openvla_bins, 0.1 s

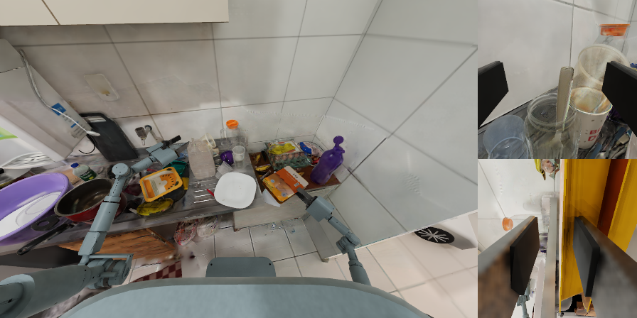R 356 195 796, -59 -58 56, 1 68 73, 30. L -322 -103 774, 62 -57 54, 78 44 -43, 87. Base. Camera 680, -1 -69 -73

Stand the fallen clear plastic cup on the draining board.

130 130 126 128 128 128 88 128 128 128 128 128 128 255 128 128 128
